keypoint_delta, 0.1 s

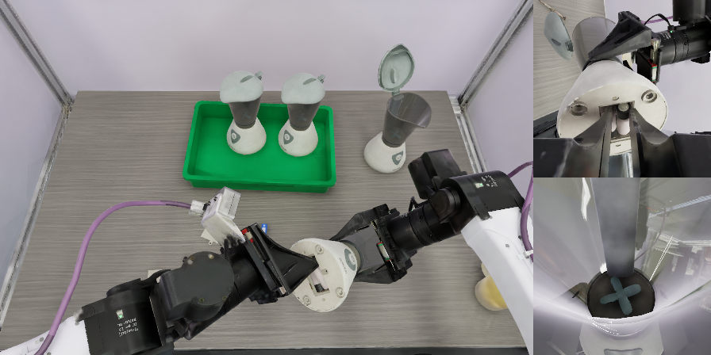R 131 604 197, -69 72 -9, 38 26 -89, 62. L 57 534 169, 73 31 61, 46 -88 -11, 13. Camera 850, 0 86 50, 100 -1 0

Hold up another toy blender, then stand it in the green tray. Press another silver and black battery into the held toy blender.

R501500499512507462481486533 L502502509495525492506501489
